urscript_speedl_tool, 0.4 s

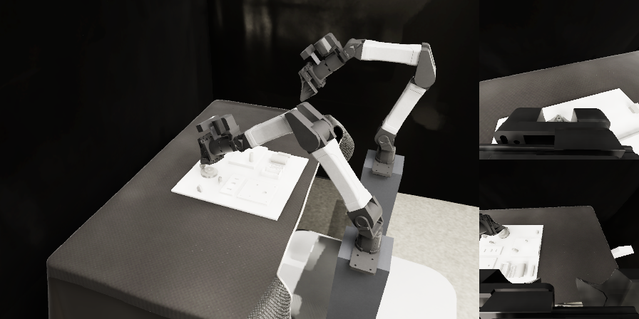R 256 601 1414, -67 68 28, 40 1 92, 74. L -128 770 1204, -68 49 54, 62 -1 79, 13. Camera 819, 0 53 85, 100 0 0

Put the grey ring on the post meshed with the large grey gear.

speedl(in_tool([0.000, 0.000, 0.000, 0.00, 0.00, 0.00]), a=5) # right
rq_move(0) # right
speedl(in_tool([-0.002, 0.000, 0.009, 0.01, -0.08, -0.01]), a=5) # left
rq_move(255) # left
